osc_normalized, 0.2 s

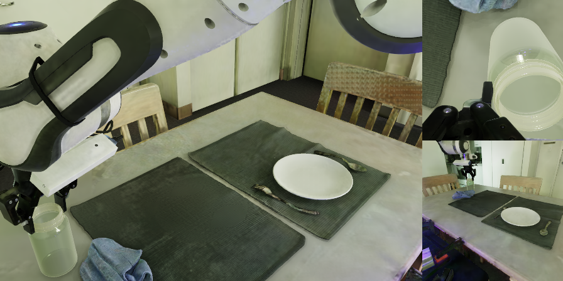R 690 328 118, 13 7 -99, -27 96 3, 63. Camera 130 456 565, 62 -60 -50, -69 -72 0

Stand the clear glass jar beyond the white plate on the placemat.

[0.001, -0.001, 0.211, 0.000, 0.000, 0.000, 0.46]
